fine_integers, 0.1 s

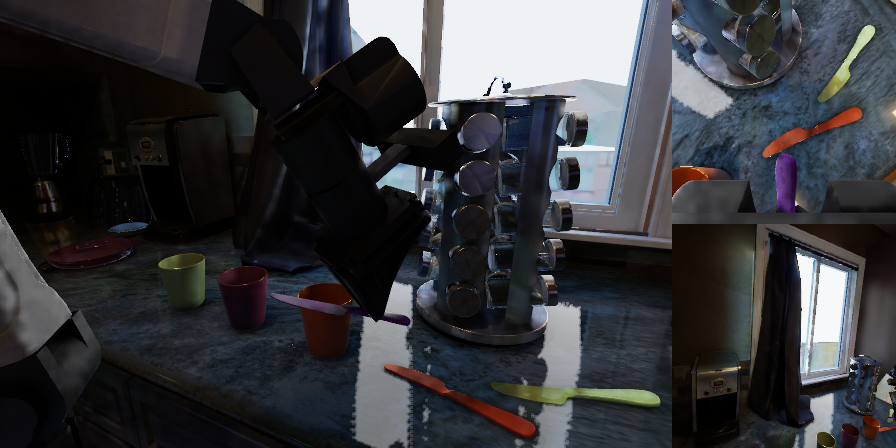R 220 -213 120, 49 -28 -83, -57 -82 -6, 13. Camera -81 -337 297, 85 46 -26, 47 -88 -2
21986,-21350,12029,27496,-8851,8701,1326

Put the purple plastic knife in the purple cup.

23640,-15897,18196,28248,-5551,9354,0
